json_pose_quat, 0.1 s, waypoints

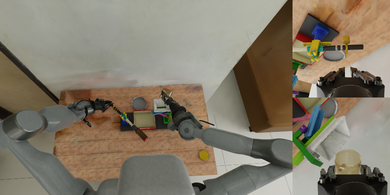R 536 -152 314, 84 22 -49, 22 69 69, 60. L 556 182 181, 47 -52 -72, 74 67 0, 16. Camera 48 -18 1272, 44 -2 -90, -4 -100 0
{"right": {"position": [0.536, -0.152, 0.314], "rotation": [0.422, 0.280, 0.817, 0.277], "gripper": 0.060}, "left": {"position": [0.556, 0.182, 0.181], "rotation": [0.344, 0.376, 0.847, -0.153], "gripper": 0.016}}

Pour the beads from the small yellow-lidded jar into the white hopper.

{"right": {"position": [0.530, -0.146, 0.309], "rotation": [0.462, 0.247, 0.809, 0.266], "gripper": 0.019}, "left": {"position": [0.556, 0.182, 0.180], "rotation": [0.349, 0.372, 0.846, -0.155]}}
